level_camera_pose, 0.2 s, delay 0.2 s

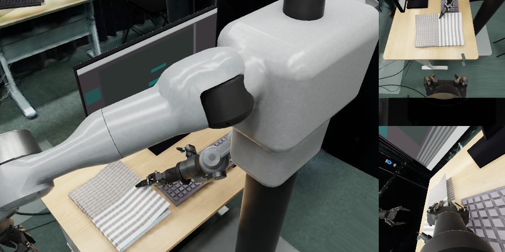R -183 1003 800, -85 52 10, 50 72 49, 19. L -439 965 531, 23 95 20, 67 0 -74, 86. Camera 1044, -1 67 74, 100 1 0
R454751450415552510550572549019 L390741383523595520567500426086

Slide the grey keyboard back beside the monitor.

R464745449415552510550572549022
